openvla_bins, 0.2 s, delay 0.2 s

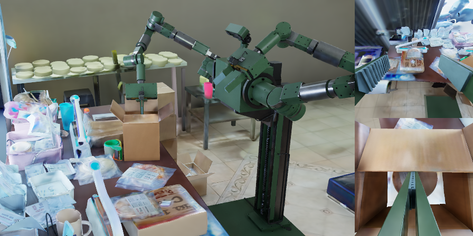R -173 -19 1979, 4 99 -16, -100 3 -7, 0. L 155 -115 1376, -74 67 -4, -36 -34 87, 86. Camera 868, 0 -94 -34

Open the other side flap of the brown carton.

129 124 109 127 128 128 0 128 128 128 128 128 128 255
